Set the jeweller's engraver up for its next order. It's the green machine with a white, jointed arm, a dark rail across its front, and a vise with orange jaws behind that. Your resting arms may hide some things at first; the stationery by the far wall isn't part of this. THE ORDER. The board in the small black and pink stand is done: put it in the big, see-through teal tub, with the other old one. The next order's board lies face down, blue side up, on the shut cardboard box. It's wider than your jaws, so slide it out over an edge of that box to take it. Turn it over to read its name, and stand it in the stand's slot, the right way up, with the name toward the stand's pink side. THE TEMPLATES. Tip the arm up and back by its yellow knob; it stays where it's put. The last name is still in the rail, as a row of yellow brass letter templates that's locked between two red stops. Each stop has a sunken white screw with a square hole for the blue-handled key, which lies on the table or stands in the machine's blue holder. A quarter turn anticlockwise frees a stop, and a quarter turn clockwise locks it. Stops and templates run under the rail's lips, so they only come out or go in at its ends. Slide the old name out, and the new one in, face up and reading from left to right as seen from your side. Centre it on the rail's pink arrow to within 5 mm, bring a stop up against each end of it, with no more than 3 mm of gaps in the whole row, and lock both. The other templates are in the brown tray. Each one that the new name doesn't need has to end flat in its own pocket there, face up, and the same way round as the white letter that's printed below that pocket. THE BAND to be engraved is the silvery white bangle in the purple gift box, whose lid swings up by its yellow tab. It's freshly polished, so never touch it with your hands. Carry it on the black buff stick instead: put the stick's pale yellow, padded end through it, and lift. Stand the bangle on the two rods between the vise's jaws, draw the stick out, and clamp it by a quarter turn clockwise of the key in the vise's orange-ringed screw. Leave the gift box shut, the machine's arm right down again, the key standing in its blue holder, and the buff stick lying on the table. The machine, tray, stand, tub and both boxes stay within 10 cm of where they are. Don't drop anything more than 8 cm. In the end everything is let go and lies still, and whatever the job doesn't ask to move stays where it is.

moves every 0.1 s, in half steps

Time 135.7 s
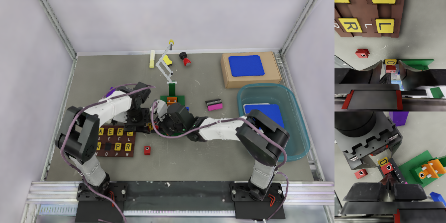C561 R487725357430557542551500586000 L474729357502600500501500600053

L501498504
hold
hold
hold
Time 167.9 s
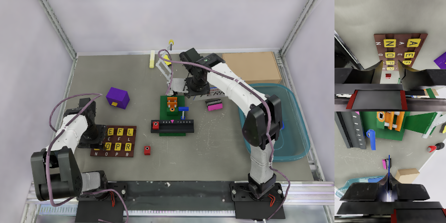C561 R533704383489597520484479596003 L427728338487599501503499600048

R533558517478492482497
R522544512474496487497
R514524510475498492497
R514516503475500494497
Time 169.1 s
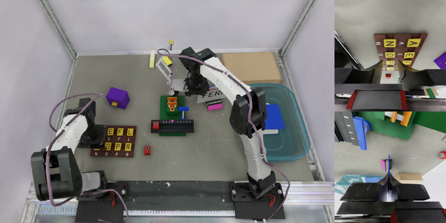C561 R535712388497600506479493597003 L427728338487599501503499600048

R509506490492504500497
R504504493
R499502496
hold
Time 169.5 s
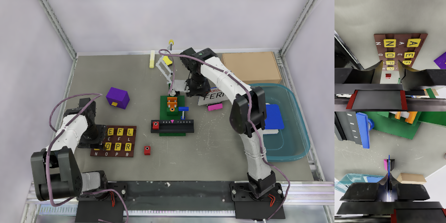C561 R536713386497600502479497598003 L427728338487599501503499600048

R498496501
R497498503
R500498502
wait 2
R499500504
R499500506
R499500506
R499500506
R499502504
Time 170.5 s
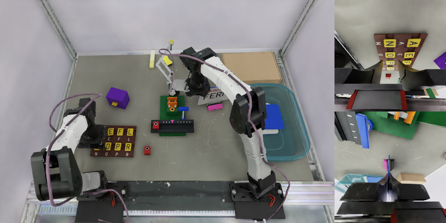C561 R536712387497600503480497598003 L427728338487599501503499600048

hold
R499502504
hold
hold
hold
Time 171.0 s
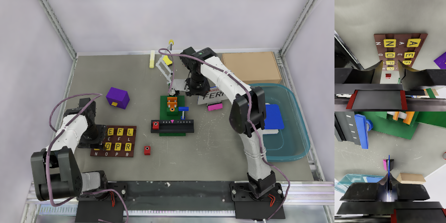C561 R536713387497600503480497598003 L427728338487599501503499600048

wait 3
R502502500
hold
R500508500499500498497
R502512499
R502516499497500497497
R500518498
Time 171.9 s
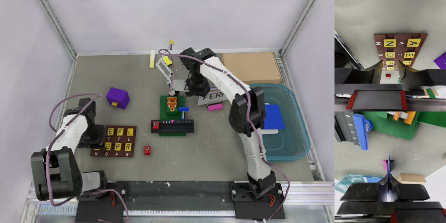C561 R536714387497600502480498598003 L427729338487599501503499600048

R502520499497500497497
R503524497
R503526497
R503528497
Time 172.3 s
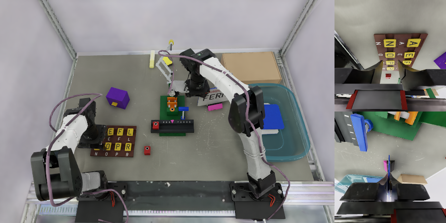C561 R536715387498600501480498598003 L427729338487599501503499600048

R503526497
R503522497
R503518497
R503514497
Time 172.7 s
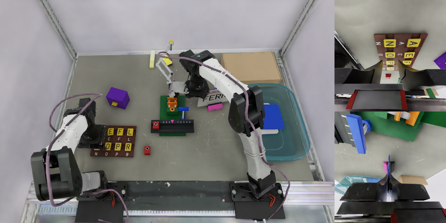C561 R536717387498600501480499598003 L427729338487599501503499600048

R503512497
R503512497
R503510497
R503506497
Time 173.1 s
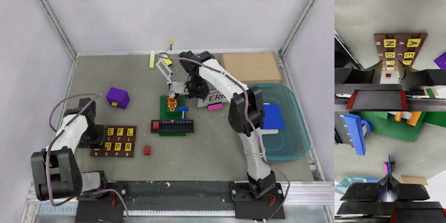C561 R536718387498600501480499598003 L427729338487599501503499600048

R503504497
hold
R503502497
R503502497
R503502497
R503502497
hold
R503502497
hold
R503502497
R503502497499500498537 L500498500500502500500
R503502497499500498537 L498498500498506500500
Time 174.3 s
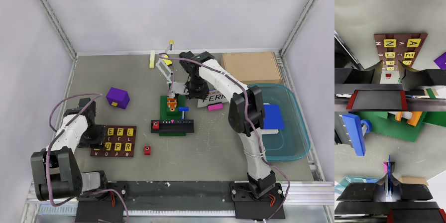C561 R536719387499600501480499598022 L427729338487599501504499600048

R502496499499500498531 L496494501498522500500
R498488501 L491488502497540497500
R497468503 L486486505495564497500
R498450501 L483482510495584495500
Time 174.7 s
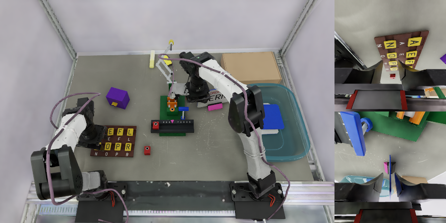C561 R537718387499600500480500598039 L426728337488599500520502598048

R497422503507500504500 L484484515496600493495
R498404500515500506500 L482488514496610493495
R503400495525500508500 L482494514496614491495
R504390493538502512500 L481498518498616491500
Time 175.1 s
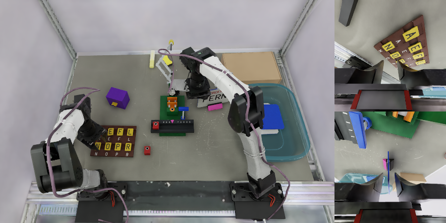C561 R537712387499600503480497598039 L423728337493600499562505578043

R516390485540514520500 L480502524501616490500
R520400485540526529500 L479504526502616490500
R528422478535544540500 L478508530502612490500
R538446472529558549500 L480512530504610491500
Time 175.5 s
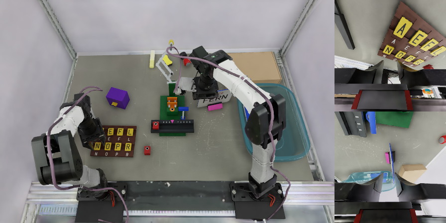C561 R543703380493598516492483598039 L421730336497600497593504537043

R552456466525572558500 L482514531504594491500
R552450466527578565500 L484514531506580491500
R548442467532582568500 L491508529508556494500
R542440465532582570500 L495504528510538494500
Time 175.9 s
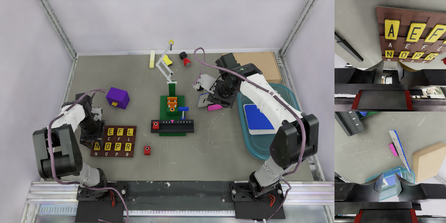C561 R557701370481594528535479591039 L419732337499600496600501503043

R542442465532580570500 L498500524509522496500
R543444468530580569500 L500500523509514496500
R543448470528576567500 L503500521507508496500
R540448473529572563500 L503498519507506496500
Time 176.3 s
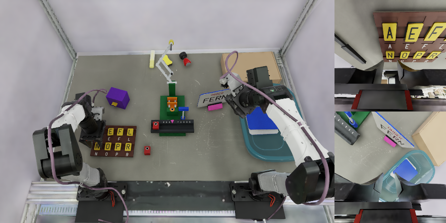C561 R569698361474584547574486566039 L418733338499600497600500497043

R527452482526558554500 L504498517507504498500
R519454490524544545500 L502498515
R503458505520526534500 L501496511
R493466513516514525500 L500496508
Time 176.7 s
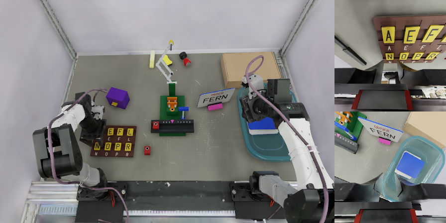C561 R574695356473576559590497544039 L418733340501600499600499495043

R485470517515504516500 L499498504
R485470519514500512500
R489470520515498508500
R489470520515498508500
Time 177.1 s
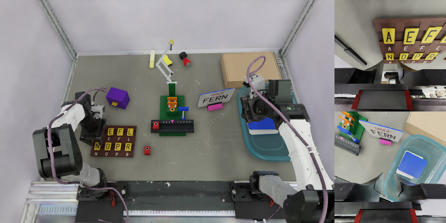C561 R574695356472575559591500542039 L418733340500600500600500495043

R491470520515498506500
R491472518515498506500
R495476513512498503500
R498480510510498502500
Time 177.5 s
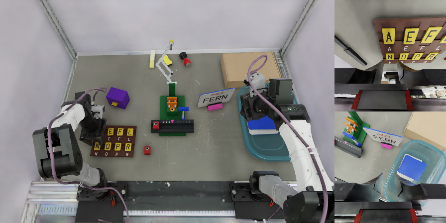C561 R573693358470572563590501543039 L418733340500600500600500495043

R499488506
R501492504
R501494502
R502496500
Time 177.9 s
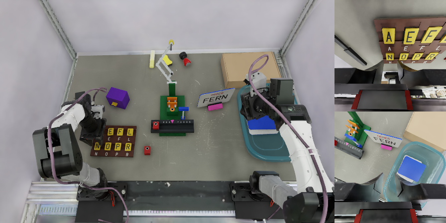C561 R572692358469570564590501543039 L418733340500600500600500495043

R502496500
hold
hold
hold
